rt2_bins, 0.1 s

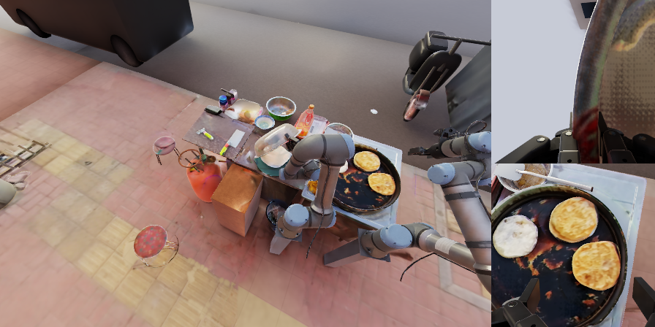R 373 -302 435, 47 1 -88, 2 -100 -1, 87. L 447 373 341, 64 71 29, 20 21 -96, 17. Camera -401 446 1224, 55 12 -83, 22 -98 0

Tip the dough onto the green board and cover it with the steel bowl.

0 128 128 128 128 128 128 1 129 129 129 127 128 128 255
